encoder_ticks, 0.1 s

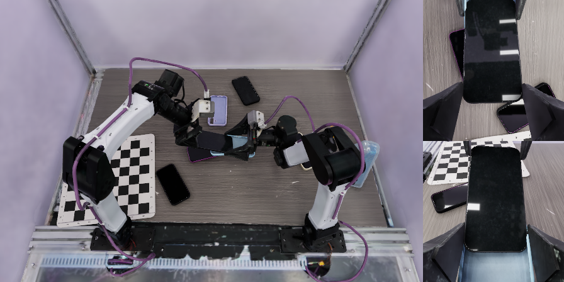R joints 18 107 36 73 -71 2, 293 -38 130, 1 100 2, 100 -1 -1, 75. L joints -26 99 89 -60 39 54, 294 64 178, -5 -68 -73, -100 -1 8, 72. Camera -175 -8 956, 50 3 -87, 1 -100 -2
2256,3263,2456,2875,1237,2069,75,1747,3180,3060,1365,2494,2664,72

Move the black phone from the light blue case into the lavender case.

2226,3217,2404,2818,1258,2019,35,1780,3139,3113,1278,2502,2719,55
